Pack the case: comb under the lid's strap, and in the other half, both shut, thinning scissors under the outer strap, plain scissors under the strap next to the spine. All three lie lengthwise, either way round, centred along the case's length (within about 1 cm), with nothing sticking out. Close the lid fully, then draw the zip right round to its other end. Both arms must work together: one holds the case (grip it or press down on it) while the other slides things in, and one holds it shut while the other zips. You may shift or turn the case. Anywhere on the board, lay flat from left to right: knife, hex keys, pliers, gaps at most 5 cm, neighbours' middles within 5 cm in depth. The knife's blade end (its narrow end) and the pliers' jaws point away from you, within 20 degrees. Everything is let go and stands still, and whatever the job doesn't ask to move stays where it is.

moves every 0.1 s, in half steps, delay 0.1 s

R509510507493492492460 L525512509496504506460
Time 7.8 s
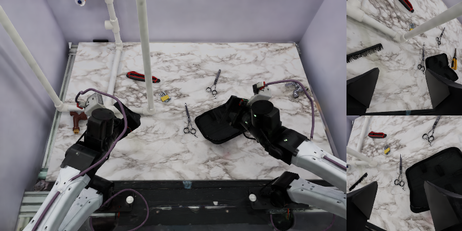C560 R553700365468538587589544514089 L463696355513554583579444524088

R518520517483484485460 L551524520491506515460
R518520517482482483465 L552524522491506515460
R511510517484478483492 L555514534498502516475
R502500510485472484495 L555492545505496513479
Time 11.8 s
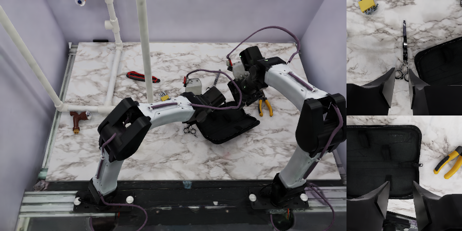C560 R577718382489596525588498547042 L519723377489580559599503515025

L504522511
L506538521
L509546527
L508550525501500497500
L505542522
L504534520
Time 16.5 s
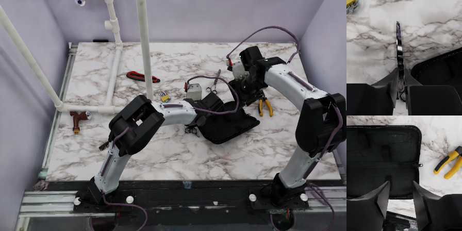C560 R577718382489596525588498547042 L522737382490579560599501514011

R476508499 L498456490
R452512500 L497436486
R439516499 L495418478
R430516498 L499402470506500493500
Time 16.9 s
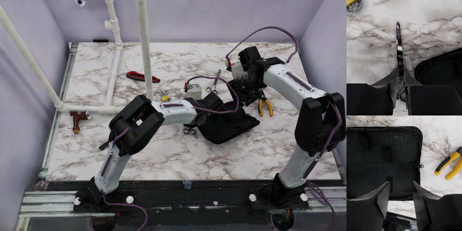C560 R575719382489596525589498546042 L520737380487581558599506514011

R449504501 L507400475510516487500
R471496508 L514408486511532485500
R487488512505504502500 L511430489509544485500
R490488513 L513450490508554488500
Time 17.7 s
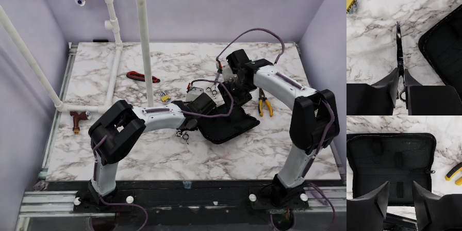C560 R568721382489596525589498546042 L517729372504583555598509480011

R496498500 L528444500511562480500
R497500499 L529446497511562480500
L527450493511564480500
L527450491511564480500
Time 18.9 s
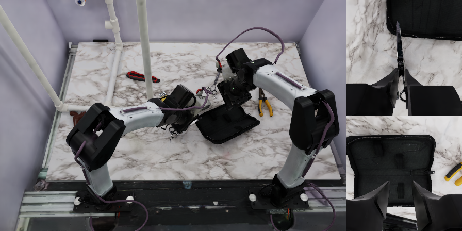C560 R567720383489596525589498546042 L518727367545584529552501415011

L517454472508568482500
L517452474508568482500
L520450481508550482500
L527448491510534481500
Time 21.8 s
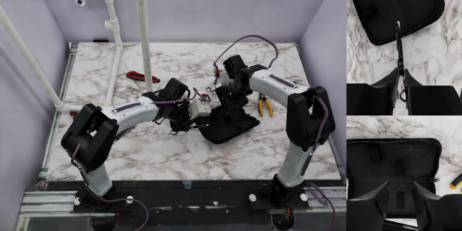C560 R567729383489596524589498546042 L520721362561579509515500401011

R497538499
R498532501
R501534497
R502534495
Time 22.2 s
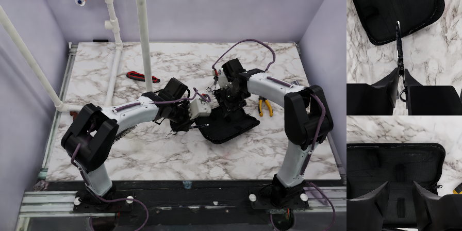C560 R566733383488596526588498547042 L520721362561579509515500401011

R503534492
R504532494
R504530494
R503524492
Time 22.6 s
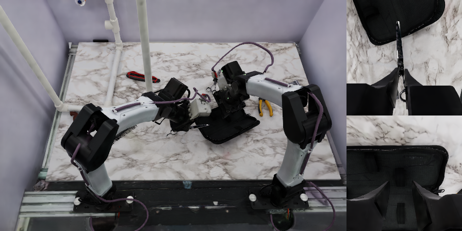C560 R566736384488596526588498547042 L520721362561579509515501401011

R503518492
R503516492
R505514491
R504514490
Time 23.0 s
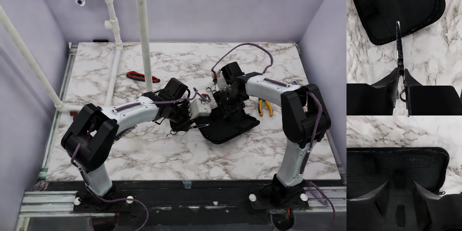C560 R566737384488596526588498547042 L520721362561579510515501401011

R504512490
R502506495
hold
hold
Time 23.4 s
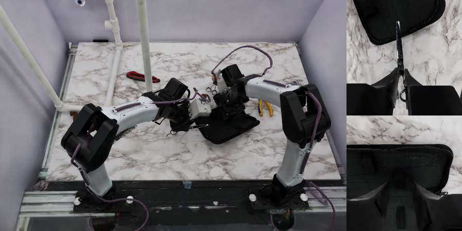C560 R566739382489596525588498547042 L520721362561579510515501401011

hold
R500500500500500500494
R500500500498500501494
R500500500498500501488
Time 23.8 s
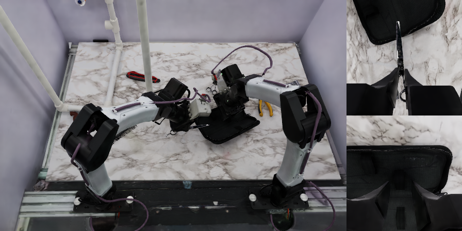C560 R566739383489596526588498547039 L520721362561579509515500401011

R500500500498500501488
R500500500498500501488
R499500498498500501488
R499500498498500501488
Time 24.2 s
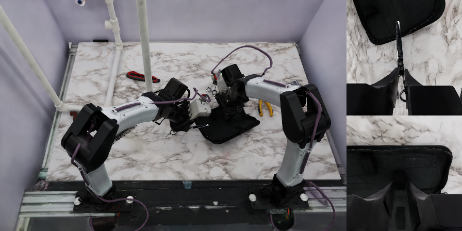C560 R566739383489596526588498547023 L520721362561579509515500401011

R500498500500500500488
R500498500500500500491
R500498500500500500494
R500498500500500500494
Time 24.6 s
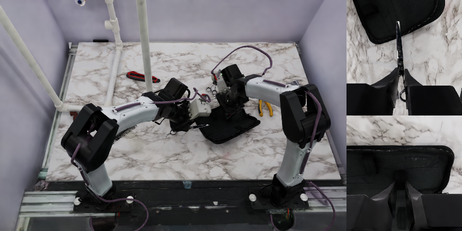C560 R566739383489596526588498547016 L520721362561579509515500401011

R500498500500500500504
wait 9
R506500483500510500500
R511500468500520500500
R515500453500530500500
R518500439498536501500
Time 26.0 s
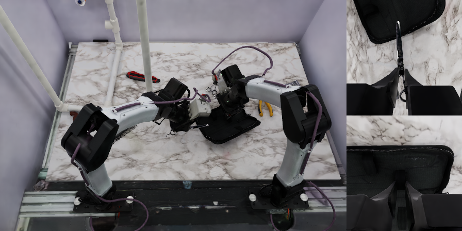C560 R567739381489596526590498545016 L520721362561579509515500401011

R518500437498538501500
R517500441500540500500
R517500446503540501500
R517500450504540500500
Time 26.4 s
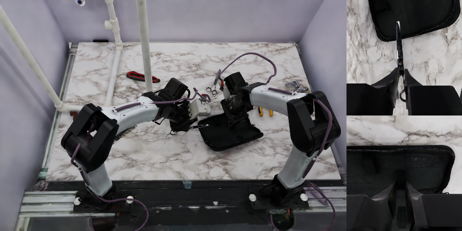C560 R569739371493597525595498531016 L520721362561579509515500401011

R514500464504532500500
R510500472504530500500
R508500477504526500500
R510500477504524500500
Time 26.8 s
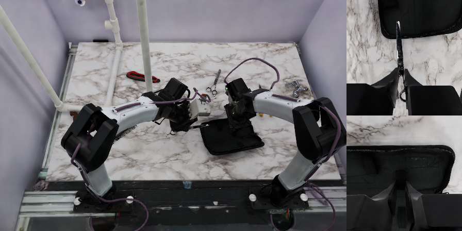C560 R571739365497597526598498518016 L520721362561579509515500401011

R510500477504522500500
R507500484504516500500
R507500484504516499500
R506500483504516499500
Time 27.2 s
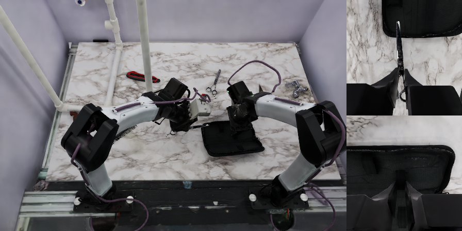C560 R571739362499597526599499511016 L520721362561579509515500401011

R509500479504518499500
R510500481504516499500
R507500486504512499500
R505500491504510499500
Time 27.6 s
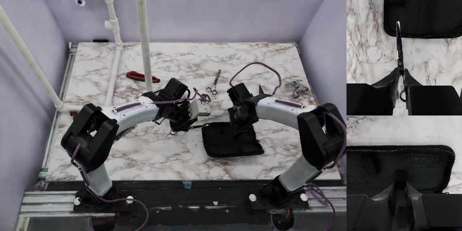C560 R571739360500597526600499506016 L520721362561579509515500401011

R506500493504508499500
R506500493504506499500
R506500493504506499500
R505500496504506499500
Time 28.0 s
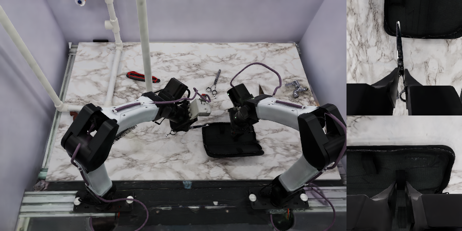C560 R572739359500596526600498504016 L520721362561579509515500401011

hold
hold
R501500504
R501500504
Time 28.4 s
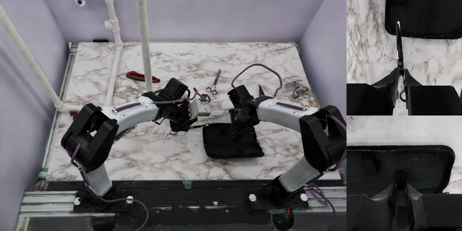C560 R572739358501596527600498502016 L520721362561579509515500401011

R501500504
R501500504
R501500504
R500500504
R501500504
R501500504
R501500504502500499540
R501500504502500499540
R499500503501498502540
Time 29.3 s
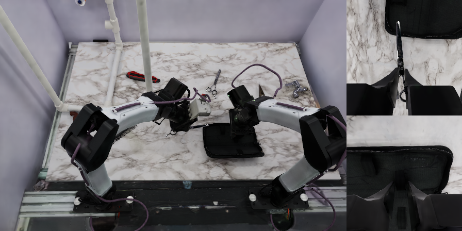C560 R572739359503596528600497502039 L520721362561579509515500401011

R495500498497498503530
R496500495497498503526
R496500495497498503514
R496500495
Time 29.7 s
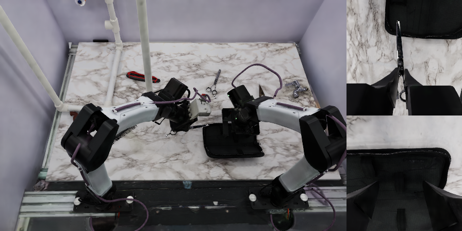C560 R573739359503596529600496501083 L520721362561579509515500401011

R496500495
R496500495
R499488496
R500478496
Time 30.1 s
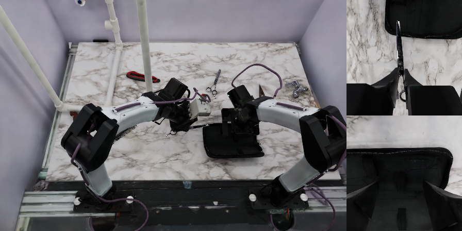C560 R572739359502596529600498502083 L520721362561579509515500401011

R505456496
R507438497497502499500
R509444501492516501500
R509458501487530501500
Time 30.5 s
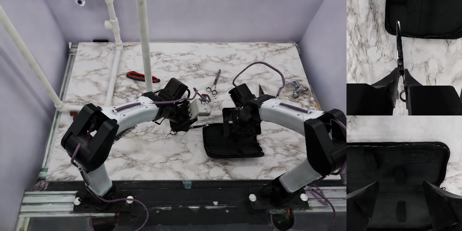C560 R572735358501596528600498502083 L520721362561579509515500401011

R514478492478544500500
R520492485474554500500
R520498485471558503500
R520500485472560505500
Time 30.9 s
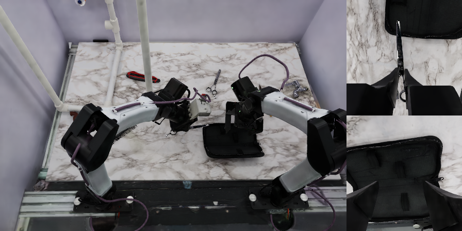C560 R573730358504597522599499486083 L520721362561579509515500401011

R520498485473560507500
R516498487473558509500
R514498488473558509500
R514498488474558510500
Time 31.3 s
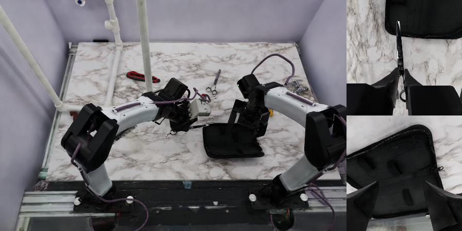C560 R575730355504599510592500461083 L520721362561579509515500401011

R513496488475558512500
R513496488476558514500
R511496489477558513500 L531502496499506509500
R511496489478558515500 L560502493499514520500
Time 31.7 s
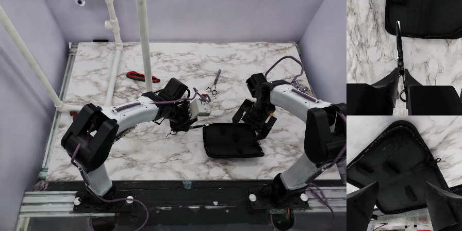C560 R576730354500600501579501439083 L520721362560579509515500401011

R506498489480544510500 L556502495499512518500
R507498486481542512500 L562506482497516525500
R506500483479542513500 L553510476496516532500
R508502482481538512500 L548508485497514529500
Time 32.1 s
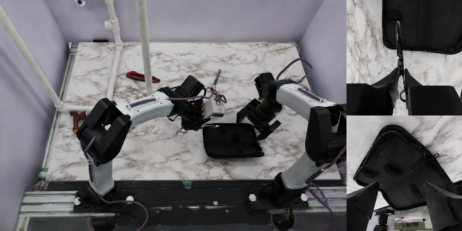C560 R576729354493600498565503424083 L531720363555583505508501400011

R511504478480542515500 L546516479499516529500
R509504475479546517500 L528526474497514531500
R510500477480552521500 L520532479497508529500
R510498481483554522500 L516536481498506527500
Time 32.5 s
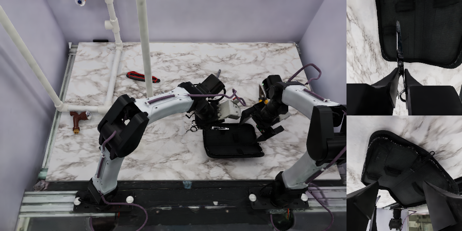C560 R578730353485599494549502413083 L541721362546589502501501400011

R507494484486556523500 L499530481497504520500
R506494487488556524500 L490518487499502513500
R503496492491556525500 L490506491499500509500
R503498497493556525500 L493500494
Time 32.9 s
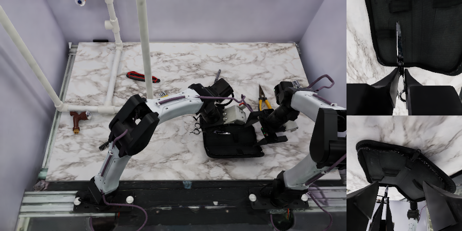C560 R579729351474596493525500403083 L543725361539592500499500400011

R500508500495540519500 L495500493
R501518502496526512500 L495500493
R497528503497514508500 L497502493
R497534503498510505500 L498502494
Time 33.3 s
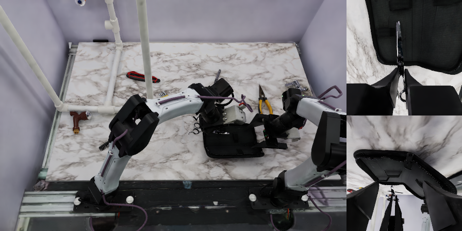C560 R579731351467594498508501400083 L542725361538593500499500400011

R498538501496508506500 L500502494
R500540500493508505500
R500530500493506505500
R500528500495506504500
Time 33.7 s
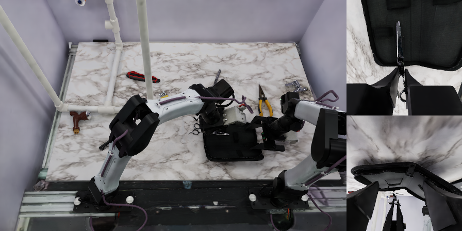C560 R579736351466594499507501400083 L542725360537593500499500400011

R499524498495506504500
R500522496494506502500
R500524496493506503500
R500524494493506503500
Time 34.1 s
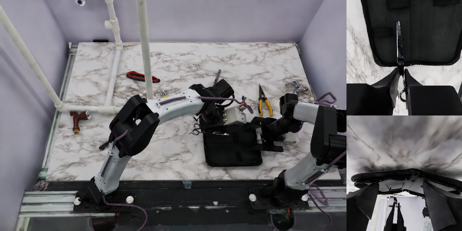C560 R579738352465594500507503400083 L542725360537593500499500400011

R500526494493506503500
R501528493492506501500
R501524493492506501500
R501524493492506501500
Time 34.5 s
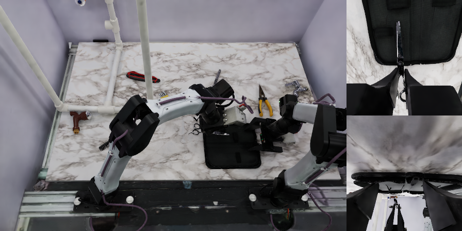C560 R578739352464593500507503400083 L542725360537593500499500400011

R501522493491504499500
R501522493493504499500
R503522492493504499500
R504522494493504499500
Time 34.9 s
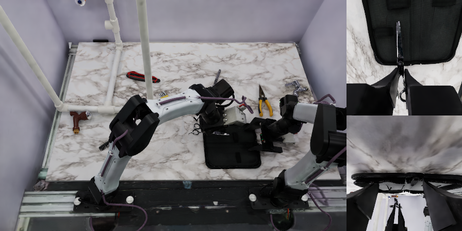C560 R578739352463593500506502400083 L542725360537593500499500400011

R504522494493504499500
R503522492493504499500
R504522494493504499500
R503522492493504499500
R503522492493504499500
R501522493493504499500
R501522493493504499500
R507520491493502494500 L504506500
R513518490494500491500 L508514499
R513518490494500491500 L513520499501500502500
R511518489494500491500 L514526498
R511518489494500491500 L513526499500500504500
R511518489494500491500 L512526502
R511518491494502491500 L512520504500498504500
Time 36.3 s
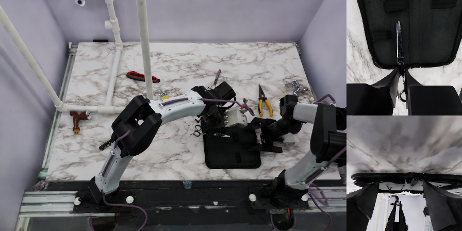C560 R578739352463593500506502400083 L543728359536593499498500400011

R511518489494502491500 L513514506
R511516491494500491500 L517512506
R511516489495500493500 L520508507503496501500
R511516491495500493500 L521502509
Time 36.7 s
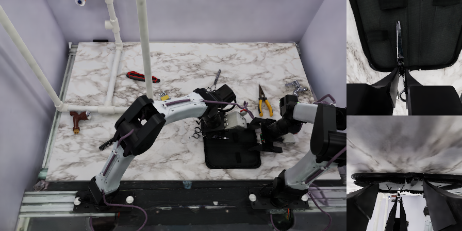C560 R578739352463593500506502400083 L543731358534594498498499400011

R511516489495500493500 L519500510
R509516490495500493500 L515500509
R509516490495500493500 L513498510
R509516490495500493500 L513498510
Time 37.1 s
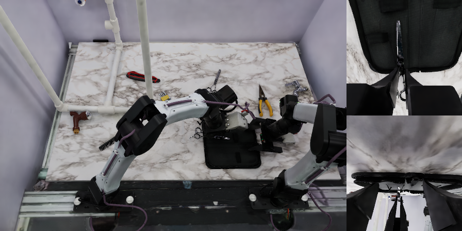C560 R578739352463593500506502400083 L544732358533594498498499400011

R509516490495500493500 L513498510
R509516490495500493500 L511498506
R509516490495500493500 L506498504
R509516490495500493500 L503498501
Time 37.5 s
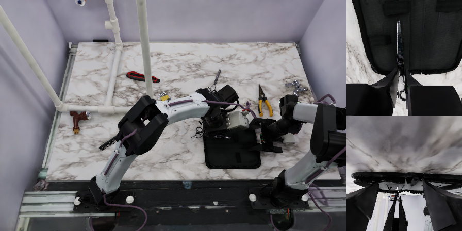C560 R578739352463593500506502400083 L545732359533594500499500400011

R509516490495500493500 L503498501
R509516490495500493500
R509516490495500493500
R509516490495500493500
R509516490495500493500
R509516490495500493500 L504502500
R509516490495500493500 L509504501
R509516490495500493500 L513506501
R509516490495500493500 L513508499
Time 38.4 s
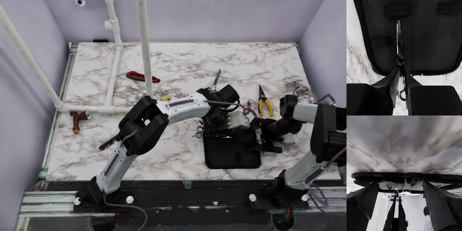C560 R578739352463593500506502400083 L546732360534594500499500400011

R509516490495500493500 L513508499500502500500
R509516490495500493500 L513510499
R509516490495500493500 L513510499
R509516490495500493500 L514512498
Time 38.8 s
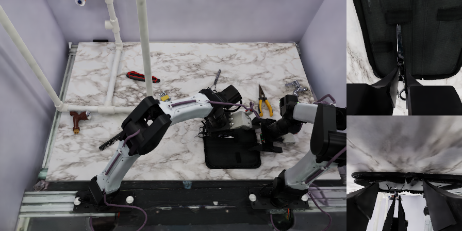C560 R578739352463593500506502400083 L549732360534594500499501400011

R509516490495500493500 L518510497499502498500
R509516490495500493500 L525510497500502496500
R509516490495500493500 L530508494500504494500
R509516490495500493500 L536506494500504494500
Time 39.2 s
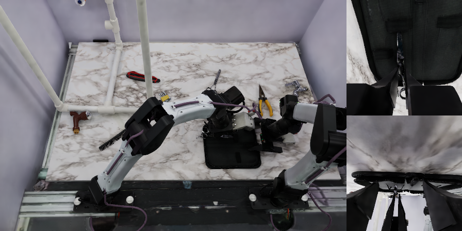C560 R578739352463593500506502400083 L552734360535594500498501400011

R509516490495500493500 L540506492499506492500
R509516490495500493500 L539504491497508493500
R509516490495500493500 L537504490496510491500
R509516490495500493500 L535502490496512491500
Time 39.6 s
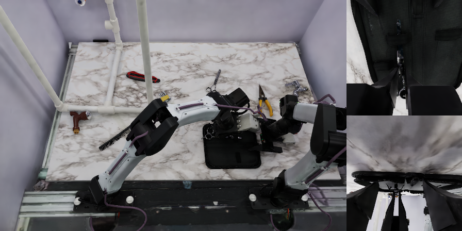C560 R578739352463593500506502400083 L557735360538593501496503400011

R509516490495500493500 L524502490495510493500
R509516490495500493500 L522500491497510493500
R509516490495500493500 L522500489497512493500
R509516490495500493500 L520500490497512493500
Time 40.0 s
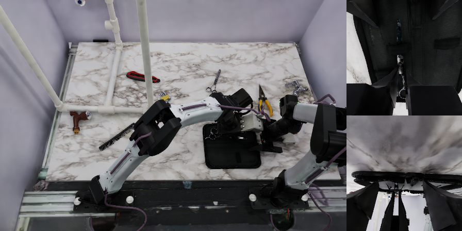C560 R578739352463593500506502400083 L560735360540592500494502400011

R509516490495500493500 L524502490496514491500
R509516490495500493500 L525502492496514491500
R509516490494500491500 L523500493496512491500
R509516490495500493500 L519500493497510493500
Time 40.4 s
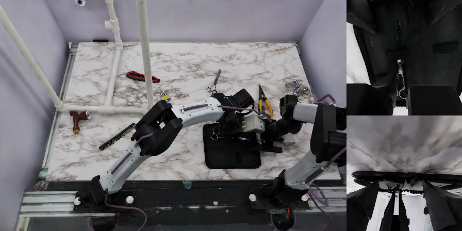C560 R578739352463593500506502400083 L563736359541591498492502400011

R509516490495500493500 L511498491498510494500
R511516489495500493500 L510498492498508494500
R509516490495500493500 L508498493498508494500
R509516490495500493500 L508498493498508494500
R509516490494500491500 L508498493499508496500
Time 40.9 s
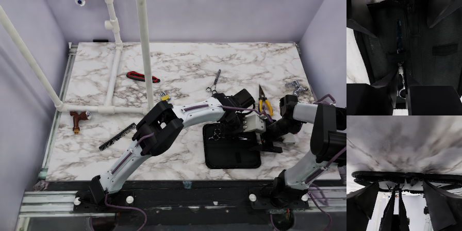C560 R578739352463593500506502400083 L564736359542591497490502400011

R509516490495500493500 L508498493499506496500
R509516490495500493500 L509498494499506496500
R511516489495500493500 L509496494498504494500
R509516490495500493500 L509498494
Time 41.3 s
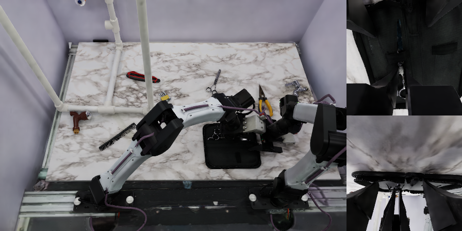C560 R578739352463593500506502400083 L564736359542591497488502401011

R509516490494500491500 L507496495
R509516490495500493500 L507498497
R509516490495500493500 L507498497
R511516491495500493500 L507498497
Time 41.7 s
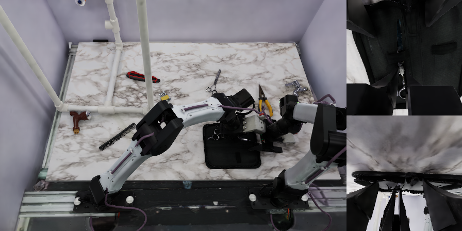C560 R578739352463593500506502400083 L564736359542590496488501401011

R509516490495500493500 L507498497
R509516490495500493500 L507498497
R509516490495500493500 L507498497499500498529
R509516490495500493500 L507498497499500498529
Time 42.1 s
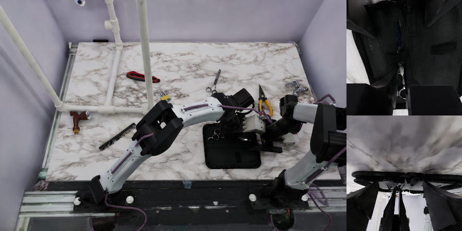C560 R578739352463593500506502400083 L564736359544590495487501401014

R509516490495500493500 L499502498501500502523
R509516490494500491500 L486506508503496507500
R509516490494500491500 L487506510503496507500
R509516490495500493500 L487506510503496507500
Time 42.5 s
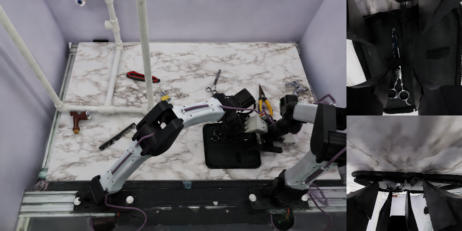C560 R578739352463593500506502400083 L566735357547588493485500401039

R511516489495500493500 L487506510503496507500
R511516489494500491500 L487500510503496507500
R509516490494500491500 L487496510503496507500
R509516490495500493500 L488488507503496507500
R511516491495500493500 L487484505503496507500
R511516491495500493500 L484470504501496508500
R509516490494500491500 L481454501499496509500
